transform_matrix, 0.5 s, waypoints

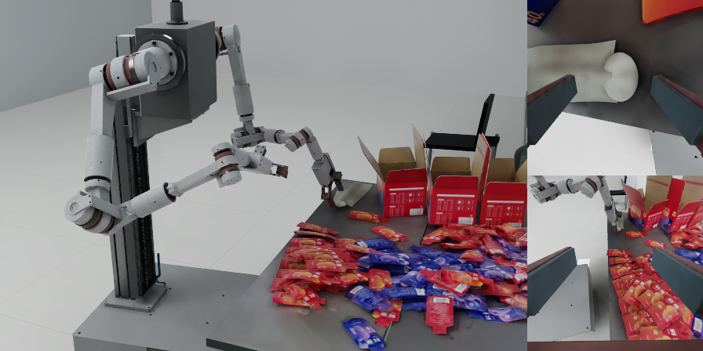R 428 -271 302, 19 87 -46, 98 -21 0, 78. L 559 239 31, 32 35 -88, -19 -89 -42, 78. Base. Camera 781 -1809 868, -22 91 -34, 97 24 0
right matrix: 0.095 0.978 0.187 0.428 0.453 -0.210 0.866 -0.271 0.886 0.002 -0.463 0.302; gripper: 0.078
left matrix: 0.928 -0.190 0.320 0.559 -0.303 -0.885 0.353 0.239 0.217 -0.424 -0.879 0.031; gripper: 0.078
base: 0.000 0.000 0.000

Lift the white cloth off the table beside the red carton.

right matrix: 0.095 0.978 0.187 0.427 0.453 -0.209 0.867 -0.271 0.886 0.002 -0.463 0.302
left matrix: 0.928 -0.191 0.321 0.561 -0.305 -0.884 0.355 0.239 0.216 -0.427 -0.878 0.019
